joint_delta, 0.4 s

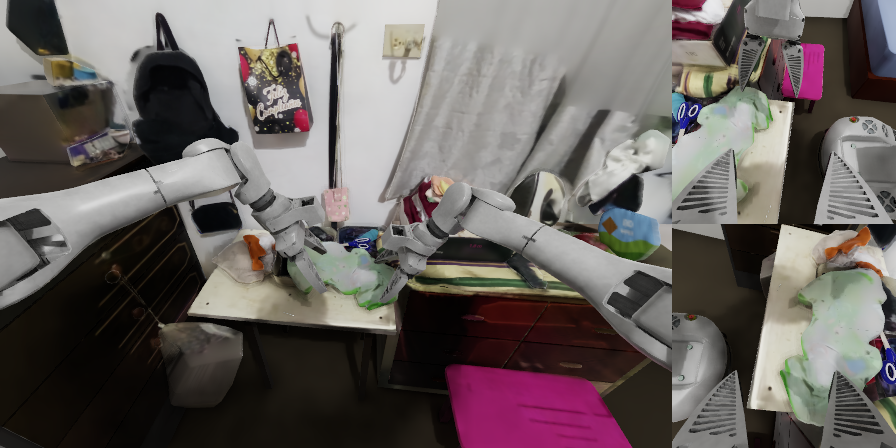R joints -4 -41 -52 -85 -5 -25 68, 598 -100 167, 15 44 -89, 98 1 17, 119. L joints -17 49 71 -98 -21 41 -64, 554 64 257, 5 -47 -88, -100 -3 -5, 119. Base. Camera 55 27 766, 81 0 -59, 0 -100 0

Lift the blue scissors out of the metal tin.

B519499504
